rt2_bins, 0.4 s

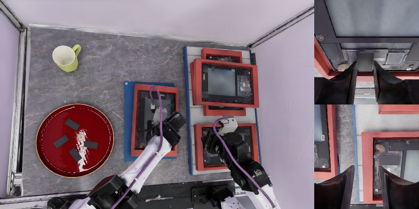R 271 -226 151, 56 0 -83, 1 -100 0, 39. L 262 -11 37, 4 1 -100, -4 -100 -1, 25. Camera 307 171 900, 13 -23 -96, -1 -97 23

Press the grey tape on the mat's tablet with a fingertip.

0 128 128 128 128 128 128 134 128 128 140 129 127 128 149
